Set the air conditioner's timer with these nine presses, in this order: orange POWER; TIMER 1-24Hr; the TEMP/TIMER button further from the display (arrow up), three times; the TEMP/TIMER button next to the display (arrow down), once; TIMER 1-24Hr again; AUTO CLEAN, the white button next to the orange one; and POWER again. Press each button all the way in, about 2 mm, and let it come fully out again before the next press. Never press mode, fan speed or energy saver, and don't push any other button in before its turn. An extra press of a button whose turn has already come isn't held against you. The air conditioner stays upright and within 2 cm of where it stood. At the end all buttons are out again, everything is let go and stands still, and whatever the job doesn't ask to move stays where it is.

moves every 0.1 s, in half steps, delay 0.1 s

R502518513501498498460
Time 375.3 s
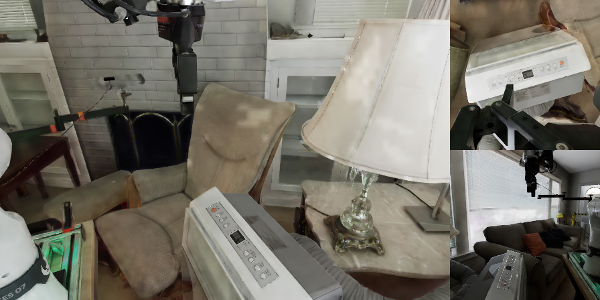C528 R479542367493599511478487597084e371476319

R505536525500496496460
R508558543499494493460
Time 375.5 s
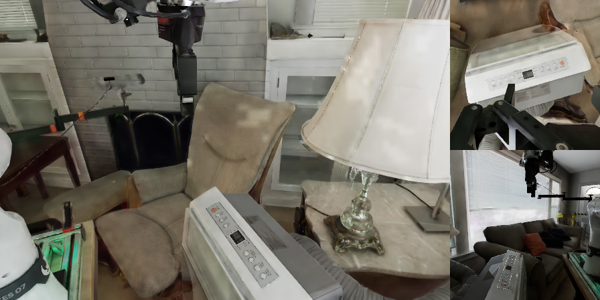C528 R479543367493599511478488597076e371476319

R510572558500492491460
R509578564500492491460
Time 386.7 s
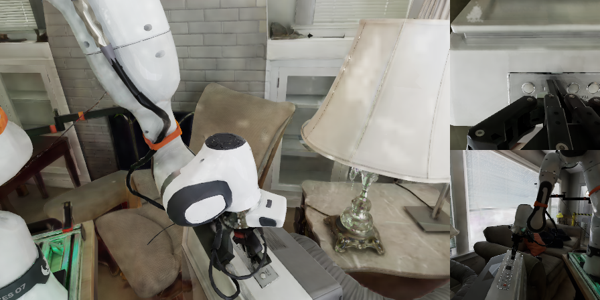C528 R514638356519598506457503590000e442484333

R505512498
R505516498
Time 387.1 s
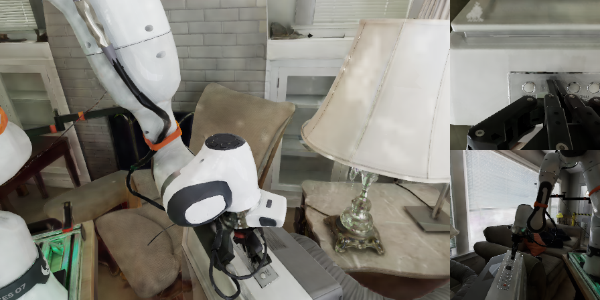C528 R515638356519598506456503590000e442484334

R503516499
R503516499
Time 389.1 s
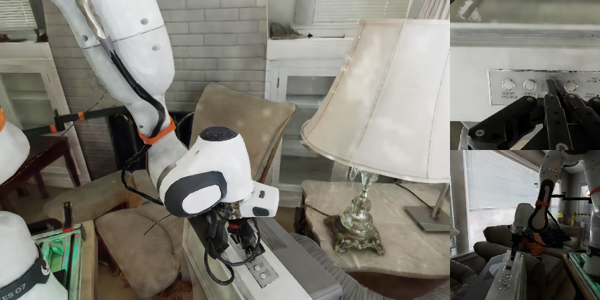C528 R511637361519598506455503589000e439483336

R504510500
R504510502
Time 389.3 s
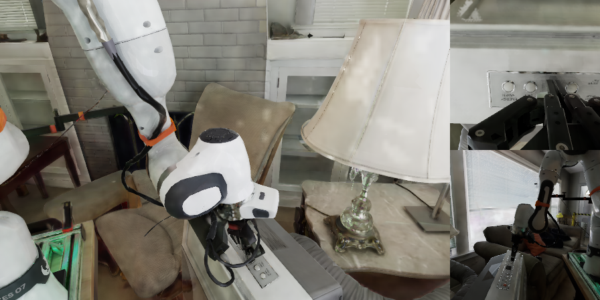C528 R511638361519598506455503589000e440484336

R504510502
R504510502
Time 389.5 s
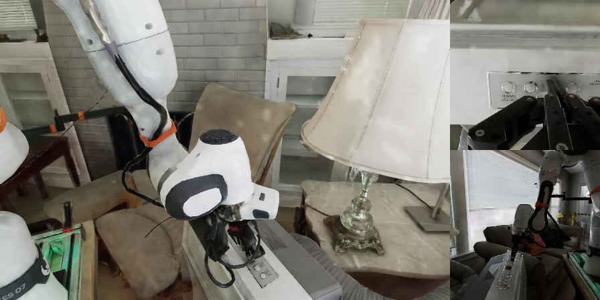C528 R512638361519598506455503589000e441484336

R504508502
R504508502
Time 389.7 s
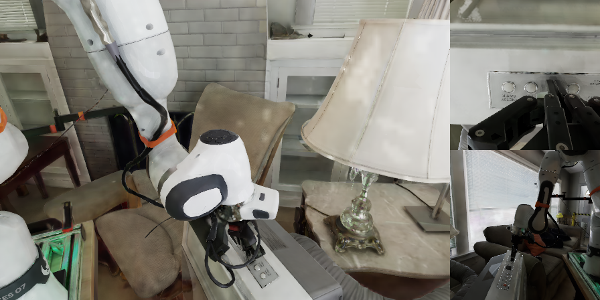C528 R512638361519598506455503589000e441484337

R502508501
R502508501
R502508501
R502508501
R502508501
R502508501
R496480498
R492452498
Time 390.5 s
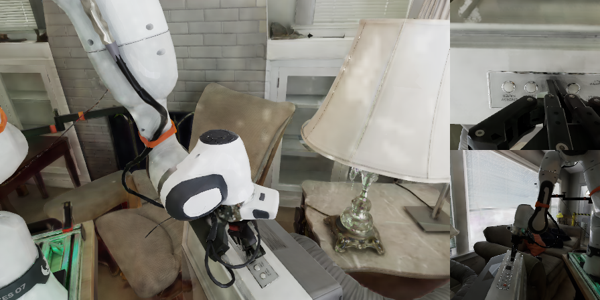C528 R512638361519598506455503589000e441484336

R490452497
R489454492
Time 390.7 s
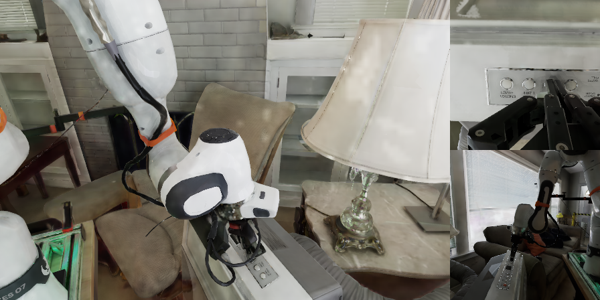C528 R512637362520598507454503589000e440484336

R486480488
R483502489
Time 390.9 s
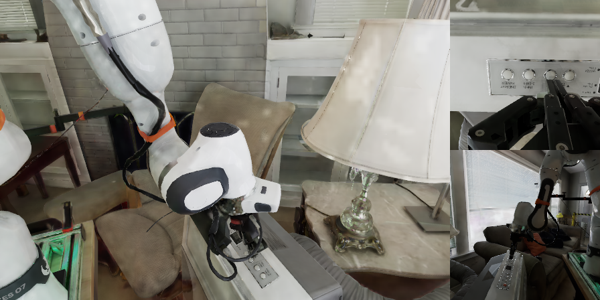C528 R513634362521598508455503589000e438483335

R483514489
R486514492
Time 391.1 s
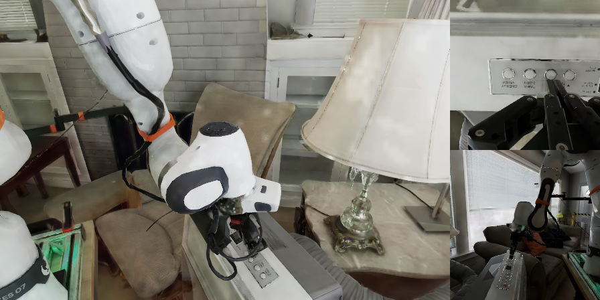C528 R513634362520598507455503589000e438482335

R488516496
R494514499
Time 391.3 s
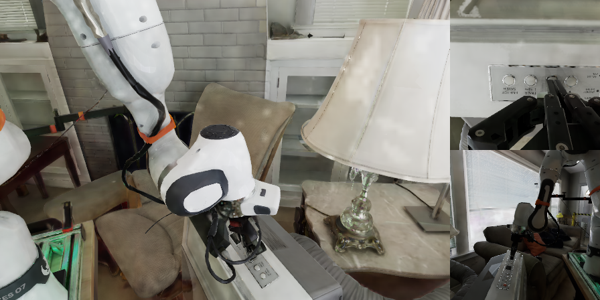C528 R512636361519598507455503589000e439483335

R498510499
R500508500
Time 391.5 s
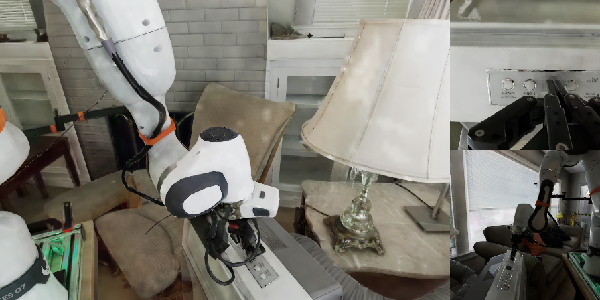C528 R512637361519598506455503589000e440483336

R503506499
R504506500
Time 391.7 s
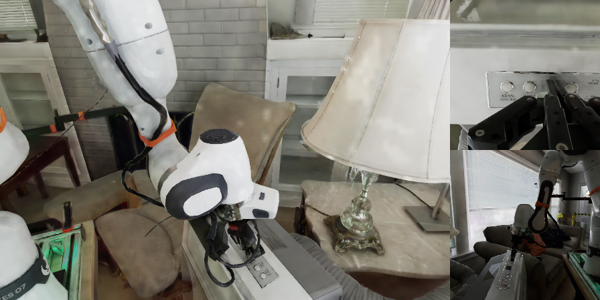C528 R511638361519598506455503589000e441484336

R504508500
R504510502
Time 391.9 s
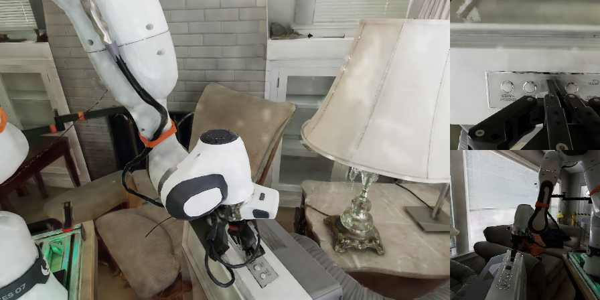C528 R512638361519598506455503589000e441484336

R504512502
R502512501
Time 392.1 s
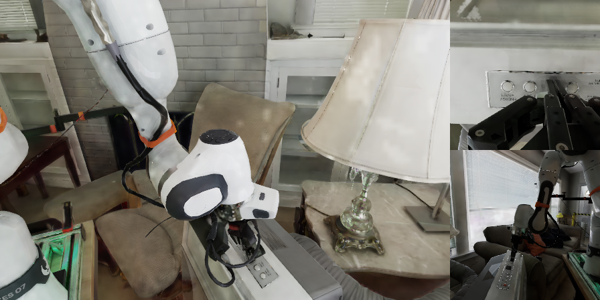C528 R512638361519598506455503589000e441484337

R502512501
R502514501
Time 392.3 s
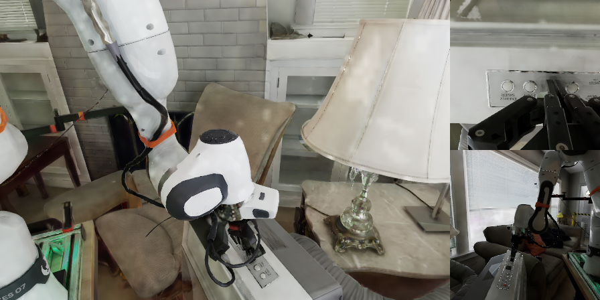C528 R512638361519598506455503589000e441484337

R502514501
R502514501
R502514501
R502514501
R502514501
R496484498
R491454495
R489452494
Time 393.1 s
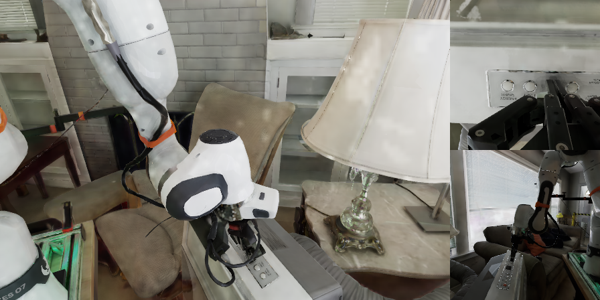C528 R512638362520598507455503589000e440484337

R488456489
R485480485
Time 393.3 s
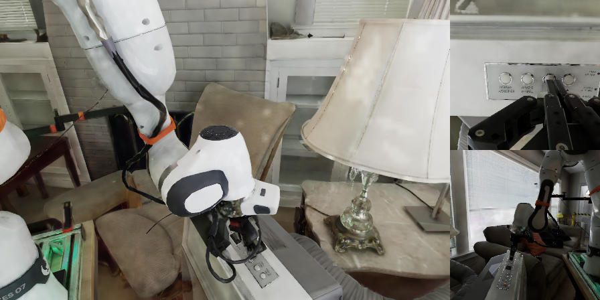C528 R513635363520598508455502589000e439483335

R482500488
R483514489
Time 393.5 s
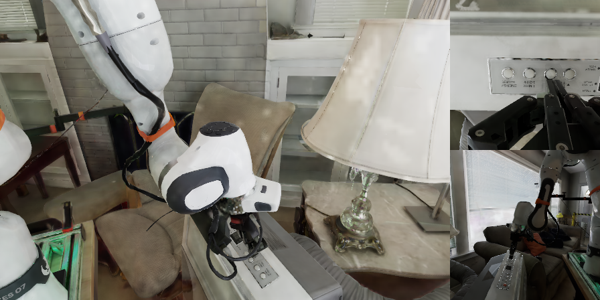C528 R513634362521598507455503589000e438482335

R485514490
R489516494
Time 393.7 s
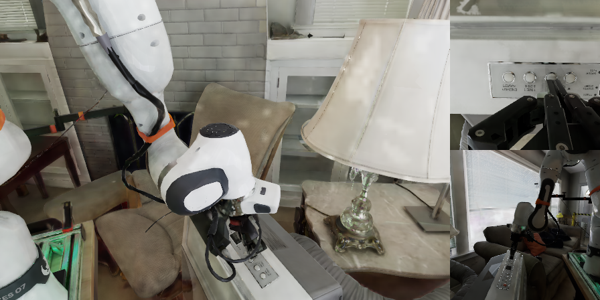C528 R512635362520598507455503589000e439483335

R495514497
R498510499
